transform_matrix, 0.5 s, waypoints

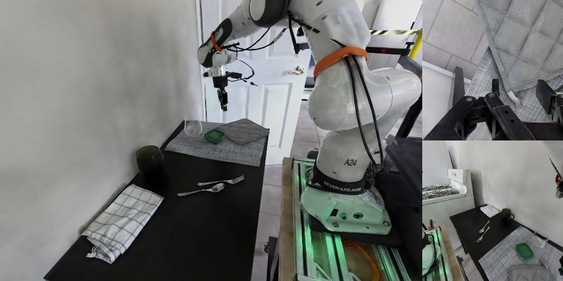R 441 -488 107, -16 14 -98, -45 87 20, 45. Camera 176 502 556, 28 -80 -54, -95 -30 -4
matrix: -0.879 -0.448 -0.163 0.441 -0.470 0.872 0.139 -0.488 0.080 0.199 -0.977 0.107; gripper: 0.045

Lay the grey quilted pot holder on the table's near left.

matrix: -0.674 -0.722 -0.155 0.434 -0.738 0.658 0.146 -0.501 -0.004 0.213 -0.977 0.060; gripper: 0.042
